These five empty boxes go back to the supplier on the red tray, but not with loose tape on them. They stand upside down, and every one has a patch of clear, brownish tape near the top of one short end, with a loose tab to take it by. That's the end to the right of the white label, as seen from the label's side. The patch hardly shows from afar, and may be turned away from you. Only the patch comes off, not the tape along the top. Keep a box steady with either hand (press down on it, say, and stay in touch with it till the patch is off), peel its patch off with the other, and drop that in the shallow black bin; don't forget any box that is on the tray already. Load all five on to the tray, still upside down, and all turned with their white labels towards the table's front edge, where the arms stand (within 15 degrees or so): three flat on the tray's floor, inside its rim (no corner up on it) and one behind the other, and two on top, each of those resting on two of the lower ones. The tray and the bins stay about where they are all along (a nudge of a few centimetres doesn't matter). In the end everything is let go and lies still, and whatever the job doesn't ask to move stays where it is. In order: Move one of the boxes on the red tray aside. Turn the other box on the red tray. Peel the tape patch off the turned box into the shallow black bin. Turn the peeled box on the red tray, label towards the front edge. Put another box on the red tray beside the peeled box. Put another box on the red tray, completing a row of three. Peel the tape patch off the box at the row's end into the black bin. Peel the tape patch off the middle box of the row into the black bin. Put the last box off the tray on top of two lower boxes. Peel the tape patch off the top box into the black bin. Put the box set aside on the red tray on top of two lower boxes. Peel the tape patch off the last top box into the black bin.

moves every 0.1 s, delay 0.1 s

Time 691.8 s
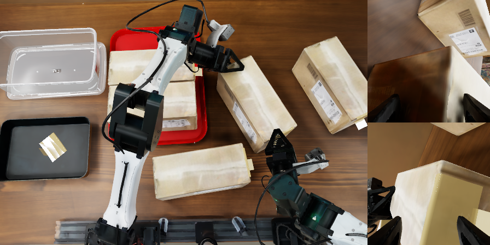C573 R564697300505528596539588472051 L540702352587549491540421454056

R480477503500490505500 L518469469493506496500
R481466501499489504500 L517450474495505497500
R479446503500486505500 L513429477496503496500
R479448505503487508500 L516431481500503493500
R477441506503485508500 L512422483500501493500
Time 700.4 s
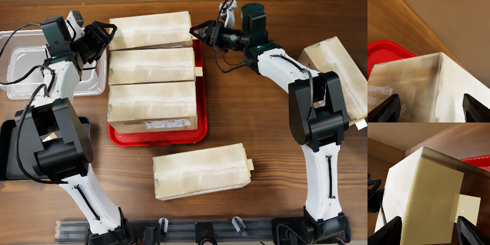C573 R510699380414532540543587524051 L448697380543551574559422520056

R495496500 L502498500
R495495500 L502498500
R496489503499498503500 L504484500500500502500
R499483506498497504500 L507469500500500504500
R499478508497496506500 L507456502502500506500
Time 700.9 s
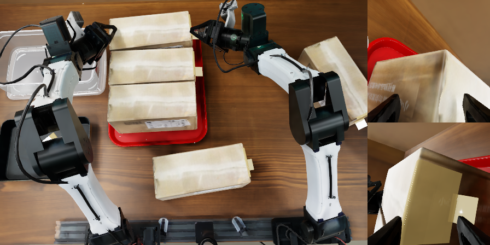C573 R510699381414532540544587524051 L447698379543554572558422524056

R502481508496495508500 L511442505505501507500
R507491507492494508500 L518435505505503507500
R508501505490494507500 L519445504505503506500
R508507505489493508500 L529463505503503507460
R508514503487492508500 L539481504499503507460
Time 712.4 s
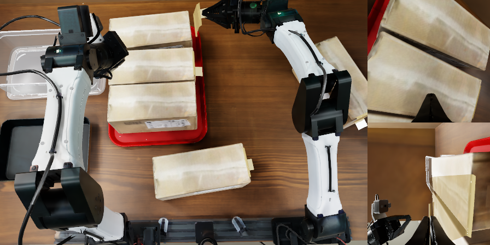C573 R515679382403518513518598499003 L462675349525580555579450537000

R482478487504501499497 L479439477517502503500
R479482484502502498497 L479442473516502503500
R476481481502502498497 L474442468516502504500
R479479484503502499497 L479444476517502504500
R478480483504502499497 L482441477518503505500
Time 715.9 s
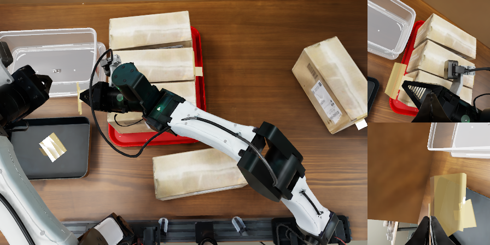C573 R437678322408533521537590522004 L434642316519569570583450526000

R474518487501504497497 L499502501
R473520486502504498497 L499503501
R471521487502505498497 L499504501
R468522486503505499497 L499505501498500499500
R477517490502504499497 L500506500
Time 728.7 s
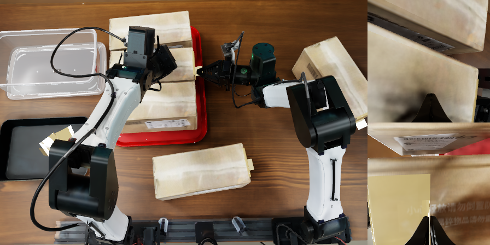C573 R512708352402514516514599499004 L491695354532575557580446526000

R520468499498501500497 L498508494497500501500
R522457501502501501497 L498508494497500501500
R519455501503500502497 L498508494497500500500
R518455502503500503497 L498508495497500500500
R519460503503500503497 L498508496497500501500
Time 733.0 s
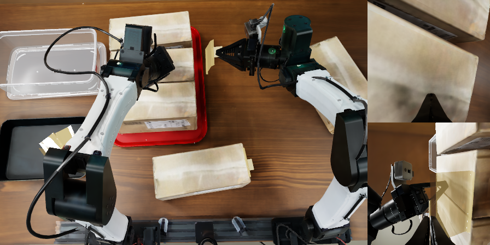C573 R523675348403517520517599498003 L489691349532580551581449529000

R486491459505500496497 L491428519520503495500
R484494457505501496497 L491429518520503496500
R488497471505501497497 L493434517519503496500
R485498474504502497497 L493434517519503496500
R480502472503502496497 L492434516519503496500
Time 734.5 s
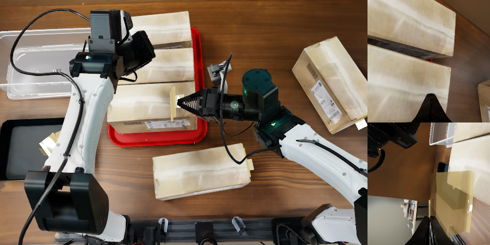C573 R497670312405524519526596512003 L481674352538572559580443518000

R467504498502506498497 L492433510519503497500
R464504498502506497497 L492433510519504497500
R457505494502505497497 L489432511520504498500
R468504498502505497497 L492435510519503498500
R468506500501505497497 L492436509518503498500
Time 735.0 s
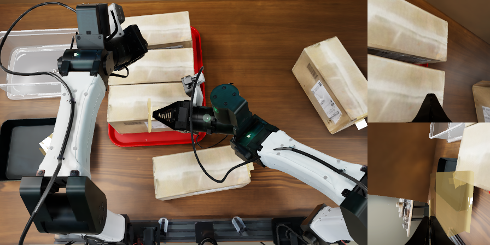C573 R483671306405526519529594515004 L478668353540568561579441515000

R465507501501505496497 L492436508518503498500
R457509496501504495497 L489434510519504498500
R467510497500504496497 L491438509518503498500
R467508499501505496497 L491439509518504498500
R463507500502505496497 L491441508517504499500
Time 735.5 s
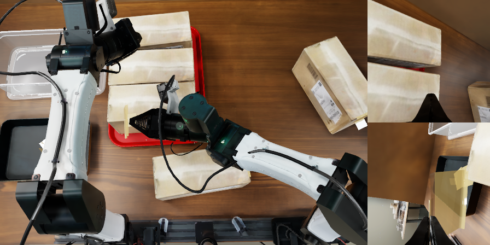C573 R470674303407529521533593517004 L475662354542566563578439511000

R455506498503504497497 L490440509518504499500
R466507498502503497497 L491444509517503499500
R467511500501504496497 L492446508516503499500
R464512500502504496497 L491445508516503499500
R456513498503503497497 L489443509517504499500
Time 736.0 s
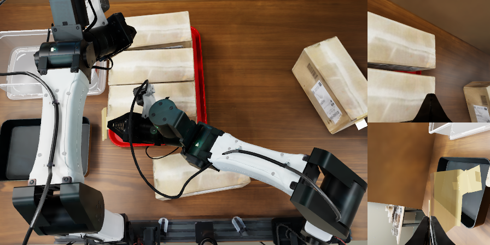C573 R456675302408531523536591519004 L473656354544562565578438507000

R467514497502503496497 L490448509516503499500
R469519499502503496497 L491450508516504499500
R467522501504503497497 L491451507515504499500
R460527499504503497497 L489448507516504499500
R470524497504502497497 L491450507515503499500
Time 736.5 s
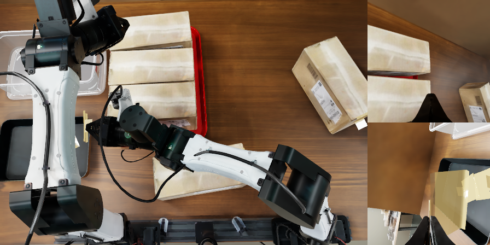C573 R442679301409532525538590521004 L470650355546559567577436503000

R470523497504502497497 L491451506515504499500
R467520500505502497497 L491452506515504500500
R461524500505502497497 L489451507515504500500
R473525497503502496497 L492454506515503500500
R474530497503502495497 L492453505515503500500
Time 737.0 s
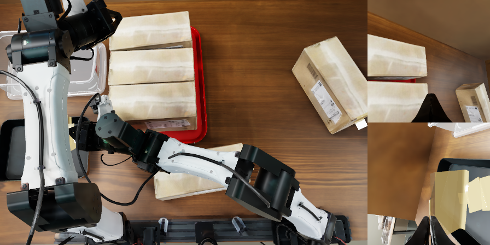C573 R429687301409533526539589523004 L467645355548556568576435499000

R470530499504502496497 L491452505515504500500
R464531500505502497497 L488449505515504500500
R467537497504501495497 L488450505516504500500
R472537496504501495497 L490453504515504500500
R477531497504502496497 L492455503515504500500
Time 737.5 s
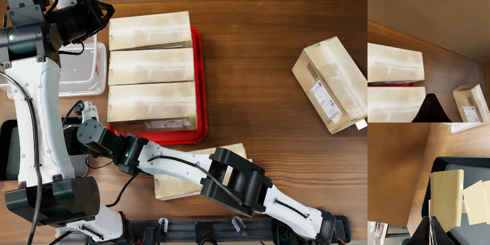C573 R417696302410534527541587526004 L464639356550553569575434496000

R480525498504502497497 L493456503514503500500
R484521498503502497497 L494458502514503501500
R486520497503501497497 L494460502514503501500
R488519497503501497497 L494462502513503501500
R489520496503501497497 L494463502513502501500
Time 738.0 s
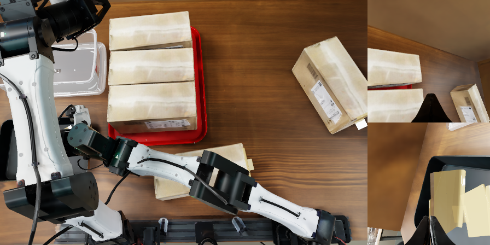C573 R411702302411534528542587527004 L463636356551551569575434494000

R490520495502501497497 L494463502513502501500
R490520495502501497497 L494462502513502501500
R490520495502501497497 L494462502513502501500
R492519495502501497497 L495463502513502501500
R495517494502501496540 L496465501513502501500
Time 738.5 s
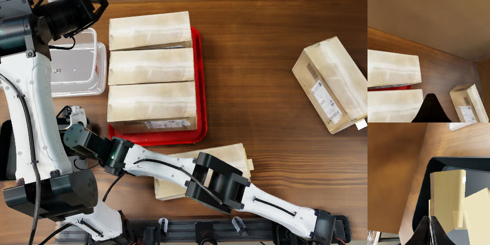C573 R408704303411534529542586528004 L462635357552551569574434493000

R497515494502501496540 L496465501512502501500
R497513494502500497527 L496466501512502501500
R497513494502500497505 L495465501513502501500
R497514494502500497500 L496470501511501501500
R498513495 L499479499508501501500
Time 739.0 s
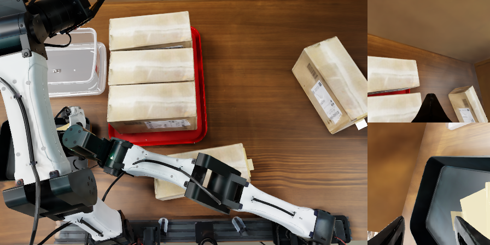C573 R407705303411535529543586529046 L461631357552547571574434489000

R499510497 L501486499505501501500
R500505499 L501492498
L500493498
R500497502 L500496498
R500497501 L500496498
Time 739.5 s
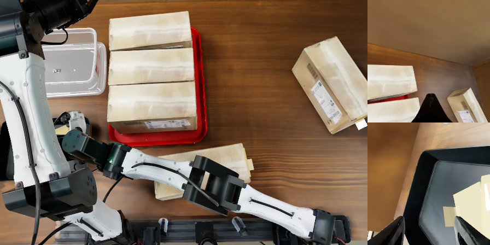C573 R407709301412537530545584530046 L461628358553544573574435485000

R500498501 L500496498
L500497498
L500497499
L500497498
L500497498
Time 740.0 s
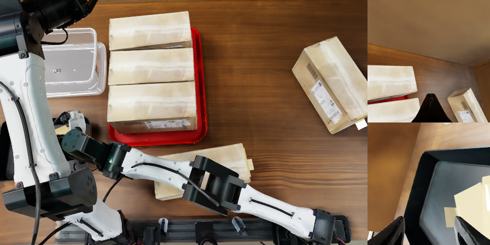C573 R407708301412537530545584530046 L461627358553543573575435485000

L500498499
hold
hold
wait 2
R507486503499501501500 L505502499
R514473507498502502500 L511503497500501501500
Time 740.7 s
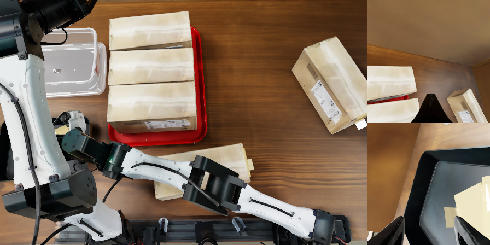C573 R407708301412537530545584530046 L461626357553543573575436484000

R518465507498502503500 L514506495499502501500
R522445509497503504460 L519513496497503500500
R525432510497503505460 L522519499495505499500
R527430509496503505477 L523523500494505499500
R530437507496503504500 L523524501494505499500
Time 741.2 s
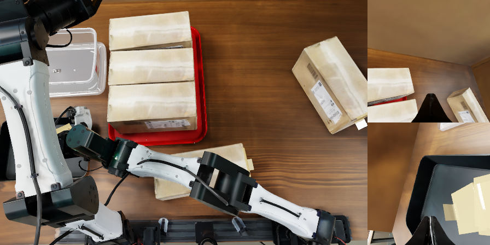C573 R413701303413539531547584527002 L465625356554542574575437481000

R532448506495503503500 L523524500494505499500
R533456505494502502500 L523522499494505499500
R538465507494502502500 L522521499494505499540
R543470508495502504500 L522521499495505499540
R546473509495503504500 L522522499495505499538
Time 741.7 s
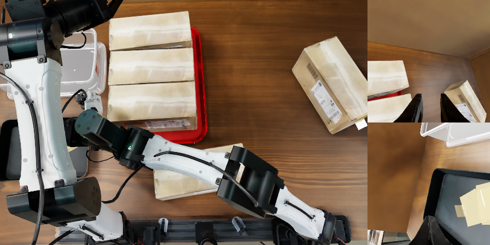C573 R425685306414539533547585522000 L471630356558544569574436478028

R535478505496502504500 L519520498494504499517
R534478504496501504500 L519519498494504499507
R538481503496501504500 L520520499495504499500
R545481504495501503500 L522524499494505499500
R537480505496501504500 L519523498493504499500
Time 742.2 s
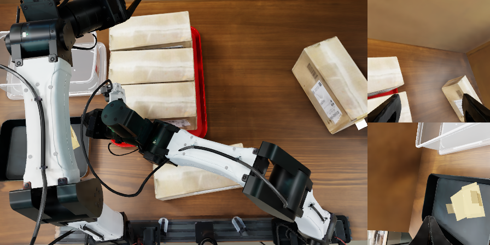C573 R440682310415540535548586517000 L477633356561544566573436476055

R537481504497501504500 L519522498494504499500
R540487502496501504500 L520523499493504499500
R546492503495501503500 L522526499493505499500
R536490503496501503500 L519523499493504499500
R536489503496501503500 L519526500492504499500
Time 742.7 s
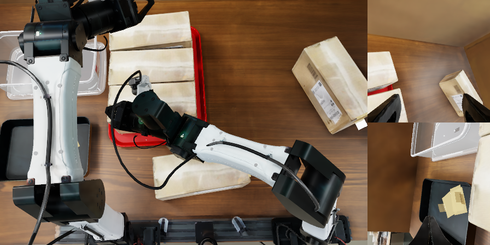C573 R455679314416540538547587512000 L482636355564545562572435473055

R539490501496500504500 L520527500492504499500
R546492502496501504500 L523531501492505498500
R536491502497501503500 L519530501492504499500
R535493500496500503500 L519530500491504499500
R538496498496499502500 L521530500491504499500
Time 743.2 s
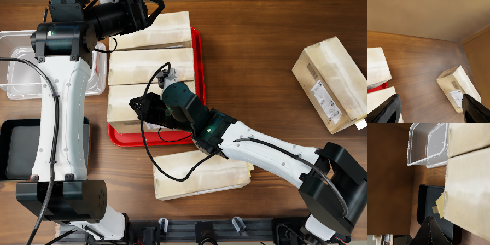C573 R470678317417540540546588508000 L487638355567546559570435471055

R546498500495500502500 L524533501490505499500
R536496500496500502500 L520533502490504499500
R536496498496500502500 L519534502490504499500
R538499496495499501500 L520536503490504499500
R546502498494500501500 L524538502490505499500
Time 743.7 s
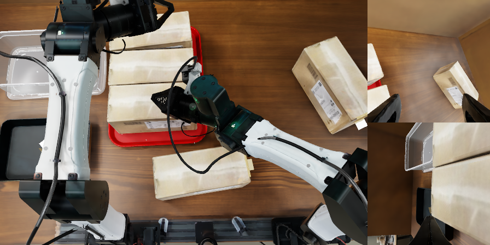C573 R484678321418541541546589503000 L493639354569546556569435469055

R535499498496499502500 L521537502490504499500
R534500496497499502500 L520538502489504499500
R537502495497498501500 L521537502489504499500
R544503497496499501500 L524538501489505499500
R533500496 L521537501490504499500
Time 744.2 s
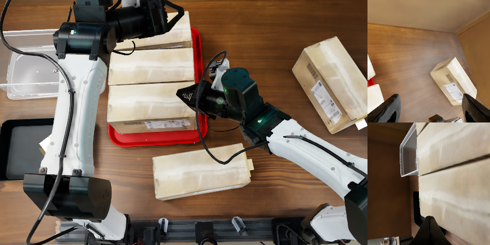C573 R500679324420542542545589496000 L498642354572547552567434467055

R531500495498498502500 L521536501490504499500
R535502494498497501500 L522535501490505499500
R543504497497499501500 L524536500490506500500
R531501495498498501500 L521534501490505500500
R529501493498497502500 L521532500491505499500
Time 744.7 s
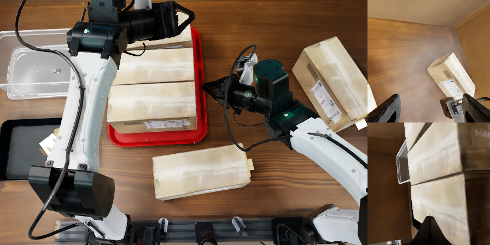C573 R516679328422543544544589491000 L504646354574548548566433466055

R533502493498497502500 L523529500492505499500
R541503496498498502500 L526529499492506499500
R529501493499497502500 L522531499491505499500
R527500494499496502500 L521531501491505499500
R529500497498497502500 L522529500491505499500
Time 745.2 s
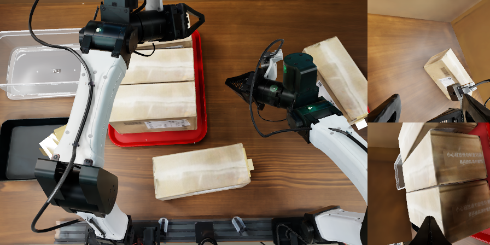C573 R530681331423545545544589487000 L509648353576548545564433463055

R537498503499498502500 L526530500491506499500
R526493503501497503500 L523526500492506499500
R525491504503497503500 L523524500493506499500
R528494503501497503500 L523521500494506499500
R537497505500498503500 L526521499494506499500
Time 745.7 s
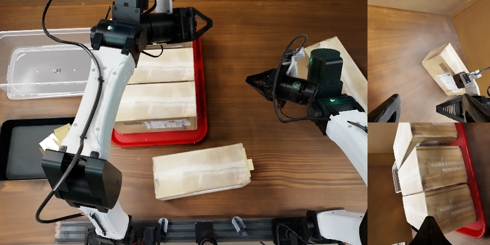C573 R544682333424546545543589481000 L514652353577549540563431463055

R526496504501497503500 L523520500494506499500
R526494504503496503500 L523522500494506499500
R528494504502497503500 L524523500494506499500
R537494507502498503500 L526525498493506499500
R526494505503497502500 L523523498493506499500
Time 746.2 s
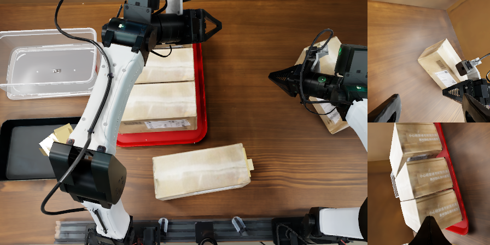C573 R560683336425548546541588475000 L519654353579549535561430461055

R526493505504497502500 L523523499493505499500
R529493505503497503500 L523523499493506499500
R537494508503499503500 L526525498493506499500
R528494507505498502500 L523524497493506499500
R527494507505498502500 L523524497493506499500
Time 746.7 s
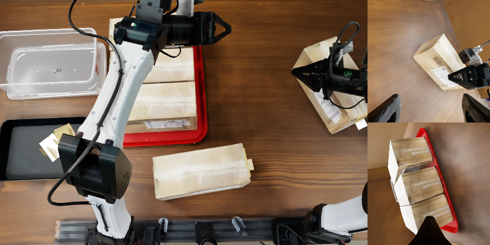C573 R574684340426549546539587470000 L525657352581550531558429460055

R530494507504498503500 L523524497493506499500
R538495509504500503500 L526525497492506500500
R529495507505499502500 L523524497493505500500
R528495507505499502500 L523525496492505500500
R530494508503499502500 L522526496492506500500
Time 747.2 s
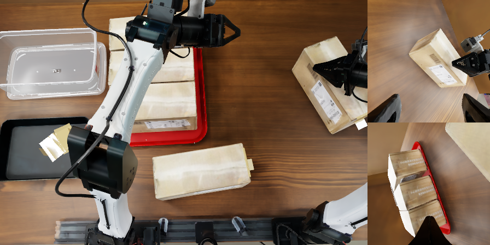C573 R588685343427550546538587468000 L530660352583550526556429458055

R538496511503500502500 L525528496491506500500
R531497509504500501500 L522527495491506500500
R530498508504500501500 L522527494491506500500
R532498508503500501500 L523526494492506500500
R540501510502501500500 L525527494492506500500
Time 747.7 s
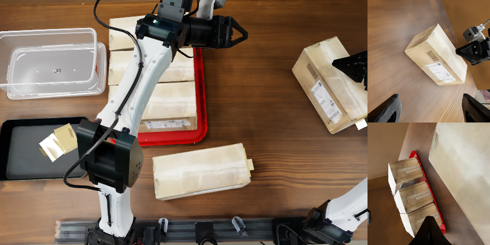C573 R602685346427550546537586465000 L535662352584550521554427458055

R533502508 L522527493492506500500
R533502507502501500500 L522528494491506500500
R534500507501501501500 L523527494492506500500
R541501510501502500500 L525528494492506501500
R532503507 L522526493492506501500
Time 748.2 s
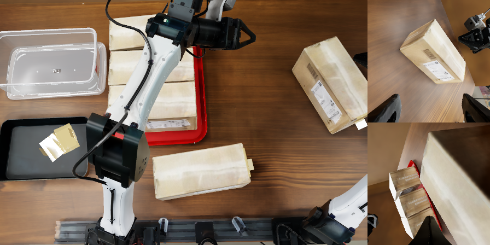C573 R617685350428551547536586463000 L541665352585550517552426457055

R527513506501502500500 L522527494492506501500
R524521505499502501500 L522527495492506500500
R518519504 L520526495493505500500
R512528500498502502500 L520528493492506501500
R505532499498501502500 L521528493492506501500
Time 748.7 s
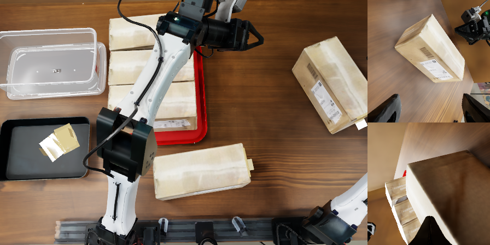C573 R628692353430552549536585461000 L546668352586550512550425457055

R502540499497502503500 L523528494493507500500
R499539496496502504500 L521528493493506501500
R498542495494502506500 L521529493493506501500
R499538495494503506500 L521528493493506501500
R499536496494503505500 L520527493493506501500
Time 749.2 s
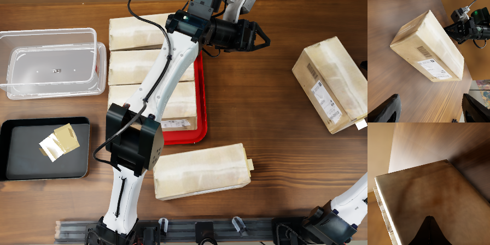C573 R630704354431554549538584461000 L550670352586550508548424456055

R498533494494504506500 L519528492493506501500
R498527494494503506500 L517527493494506501500
R498523494494503506500 L515526493494505501500
R498520495495503505500 L514525493494505501500
R498518495496503505500 L514524493494505501500
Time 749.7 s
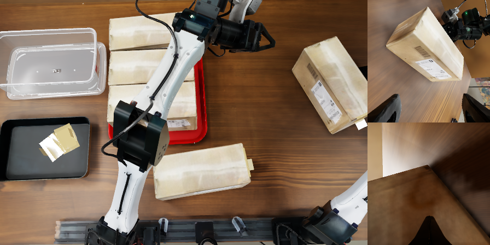C573 R630714354432555549537583459000 L553672352586550505547424456055

R497517494496503505500 L514525492494505501500
R497518494496503506500 L514525492494505501500
R497518494495503506500 L513526492494504501500
R497517494495502506500 L513526493494504501500
R497514494496502505500 L512525492494504501500
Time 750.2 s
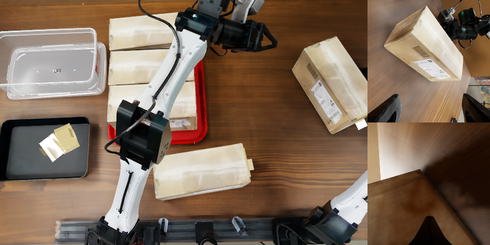C573 R631717354432555549537583458000 L555672352586550504546423456055

R498510495496502505500 L511525493494504501500
R498507495497502505500 L511524493494504501500
R498507495497502505500 L511524493494504501500
R498506495497502505500 L510524493494504501500
R498505495497502504500 L508522493494503501500
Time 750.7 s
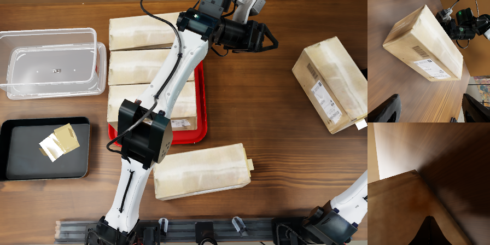C573 R631719354432555549536583457000 L556674352587550502546423456055

R498505496498502504500 L505513495497502501500
R497504496498502504500 L502504497
R498501499
hold
R499498502
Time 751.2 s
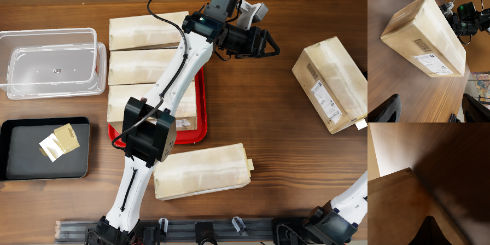C573 R630721353431554548532582453000 L558678350586551498545421458055

hold
hold
hold
hold
hold
